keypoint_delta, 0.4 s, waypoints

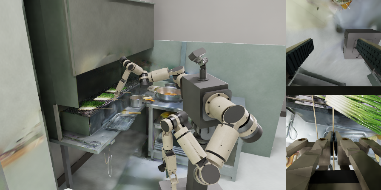R -231 638 1658, -43 89 13, 23 -3 97, 2. L 133 739 809, 11 99 2, -20 0 98, 76. Base. Head -50 45. Camera 906, 0 34 94, 100 0 0

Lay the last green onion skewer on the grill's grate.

R468480606489492518488491509 L500500500 B500500499 E501500
